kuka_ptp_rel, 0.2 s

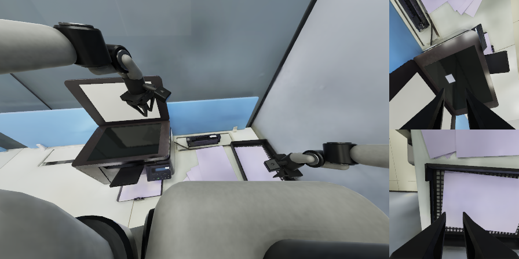R joints -70 86 -104 -109 -3 -1 -39, 273 -319 170, -3 19 -98, 99 15 0, 26. L joints -88 82 -73 -122 5 14 -80, 408 246 433, 5 0 -100, -96 29 -5, 31. Torso joints 709. Base. Camera 62 62 692, 69 0 -72, 0 -100 0

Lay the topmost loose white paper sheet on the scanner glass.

R: PTP_REL {A1 0.02, A2 0.06, A3 0.00, A4 0.00, A5 -0.01, A6 -0.01, A7 0.00}
R: GRIP(25.9)
L: PTP_REL {A1 3.97, A2 -0.06, A3 3.19, A4 -3.73, A5 -1.18, A6 1.12, A7 -0.70}
L: GRIP(30.6)
